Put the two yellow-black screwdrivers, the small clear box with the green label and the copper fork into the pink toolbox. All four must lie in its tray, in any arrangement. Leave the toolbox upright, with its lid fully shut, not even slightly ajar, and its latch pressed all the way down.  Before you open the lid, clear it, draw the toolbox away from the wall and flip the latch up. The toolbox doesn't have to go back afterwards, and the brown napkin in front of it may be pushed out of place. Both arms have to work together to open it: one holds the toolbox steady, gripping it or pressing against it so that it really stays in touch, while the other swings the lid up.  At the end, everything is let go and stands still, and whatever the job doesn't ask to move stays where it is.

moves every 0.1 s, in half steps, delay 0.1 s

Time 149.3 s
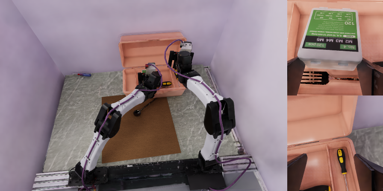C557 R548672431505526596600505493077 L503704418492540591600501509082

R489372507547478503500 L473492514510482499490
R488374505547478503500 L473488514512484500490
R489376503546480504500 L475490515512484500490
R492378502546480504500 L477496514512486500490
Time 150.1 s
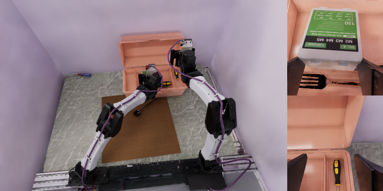C557 R549667434496518598600497505077 L503707420490539591599499511082

R488390493538488511500 L475504506505486503490
R489392491538490511500 L474504505505488503490
R491394492535490512500 L474504505505488503490
R491394492535490512500 L474504505505488503490
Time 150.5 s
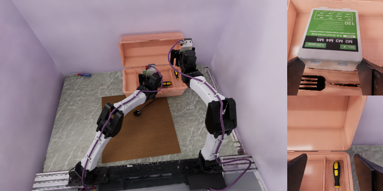C557 R548666434494516599600496506077 L503707420490538592599499511082

R492396493535492512500 L476504502502488504490
R494410499532494509500 L478502501502490504490
R493440503524496507500 L485502502501494503490
R495472509515498506500 L489500503
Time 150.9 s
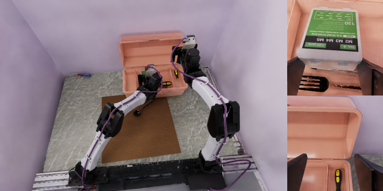C557 R548655432490505599600498510077 L502707420486537592599500515082

R498492508507500504500 L493500503
R500502507 L495500501
R500510507 L496500502
R501514505
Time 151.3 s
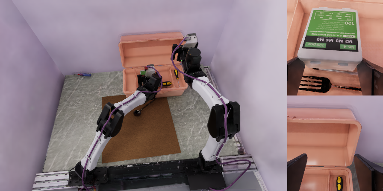C557 R547651433489499599599499511077 L501708421485536592599500516082

R501516505
R501518505
R500518504
R500516504 L504500498
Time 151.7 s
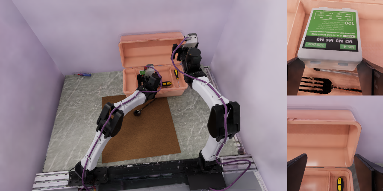C557 R547651433489499599599500511077 L500708421484536592599500517082

R501512503
R500506500 L504500498
hold
hold
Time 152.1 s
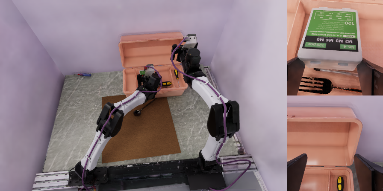C557 R547652434489500599599500511077 L500708421484536592599500517082

hold
L502498508
L500496516
L500496516
L501496514
L501496510
L502496508
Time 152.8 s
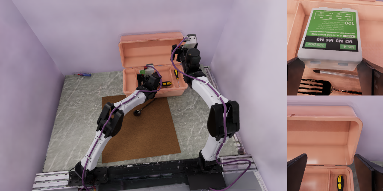C557 R547653434489501599599500511077 L500708422484536592599500517082

L502496508500500500514
L502496508500500500505
L500496507500500500505
R500496500 L500494504
